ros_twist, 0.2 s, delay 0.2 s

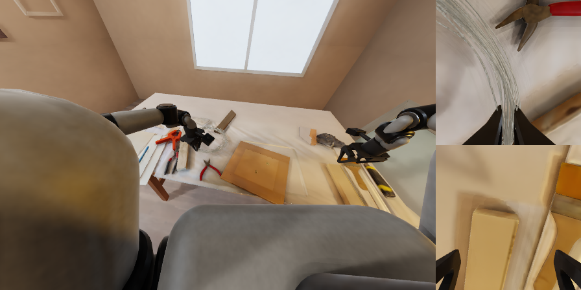R 386 -512 77, 16 0 -99, 0 -100 0, 77. L 473 164 53, -7 -11 -99, -85 53 0, 9. Base. Camera 64 60 502, 70 0 -72, 1 -100 1

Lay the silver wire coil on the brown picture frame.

right_twist: {linear: {x: 0.000, y: 0.000, z: 0.000}, angular: {x: 0.00, y: 0.00, z: 0.00}}
right_gripper: {position: 0.077}
left_twist: {linear: {x: -0.071, y: -0.093, z: 0.012}, angular: {x: 0.01, y: 0.03, z: -0.06}}
left_gripper: {position: 0.000}
cmd_vel: {linear: {x: 0.000, y: 0.000}, angular: {z: 0.00}}
